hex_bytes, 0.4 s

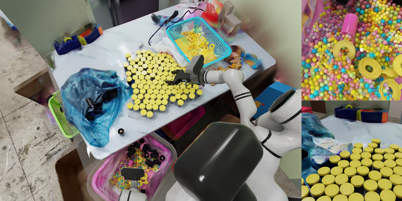R 107 732 506, -69 60 41, 51 -1 86, 64. L -71 954 -25, -2 100 7, 100 2 -5, 45. Camera 838, 0 89 45, 100 0 0

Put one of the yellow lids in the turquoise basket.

8008008008008008000008077F97CF7FC7FF7F5A92
